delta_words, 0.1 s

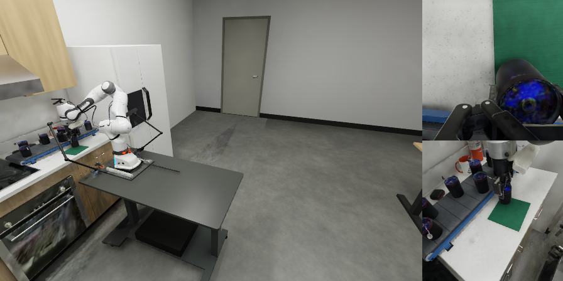R -1257 831 1647, 1 100 -2, -25 -1 -97, 62. Camera 1081, 0 45 89, 100 0 0

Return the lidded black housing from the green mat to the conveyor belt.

R right 16 up 38 away 14 tipnear 4 cw 6 tipright 4 close 40
